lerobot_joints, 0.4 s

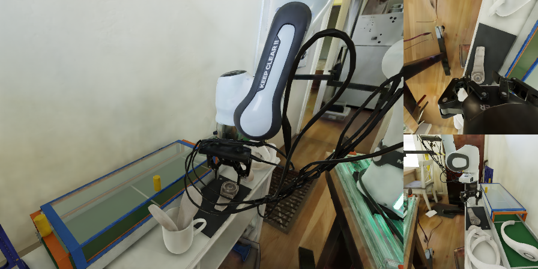R joints 26 25 -15 -146 16 169 88, 429 42 106, -1 -6 -100, 100 -3 -1, 71. Camera 318 571 514, 33 -85 -42, -93 -36 0
{"j1.pos": 26.1, "j2.pos": 24.7, "j3.pos": -15.5, "j4.pos": -146.5, "j5.pos": 16.4, "j6.pos": 169.1, "j7.pos": 88.4, "grip.pos": 81}

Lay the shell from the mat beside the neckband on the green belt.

{"j1.pos": 24.1, "j2.pos": 30.5, "j3.pos": -12.9, "j4.pos": -143.5, "j5.pos": 18.7, "j6.pos": 172.2, "j7.pos": 88.9, "grip.pos": 81}
